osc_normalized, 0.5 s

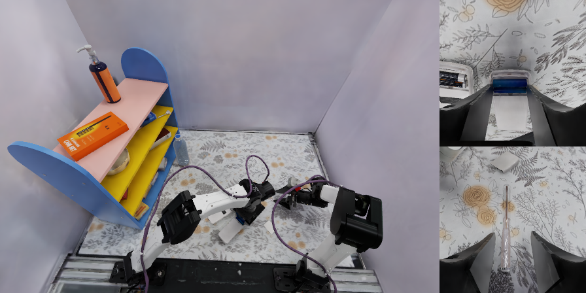R 316 -255 45, 32 89 -32, 95 -30 9, 44. L 215 -93 31, 12 -10 -99, -70 -71 -1, 43. Camera -75 8 859, 64 1 -77, 4 -100 1

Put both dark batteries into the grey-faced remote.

[0.090, -0.008, 0.240, -0.068, -0.141, -0.119, -0.05, -0.087, 0.081, 0.119, -0.085, -0.040, -0.041, 0.14]
